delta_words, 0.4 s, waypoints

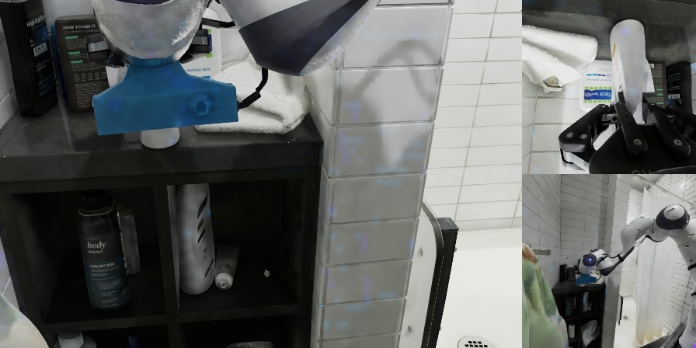R -138 198 670, -18 47 87, -98 0 -21, 24. Camera 599, 0 47 88, 100 0 0

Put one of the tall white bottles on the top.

R down 1 near 1 tipaway 0 open 20
